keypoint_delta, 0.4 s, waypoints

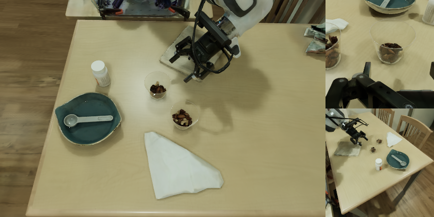R 60 574 426, -75 49 -44, -51 -1 86, 88. Camera 641, 2 89 45, 100 -2 0

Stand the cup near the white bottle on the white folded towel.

R460542469500503503504505495
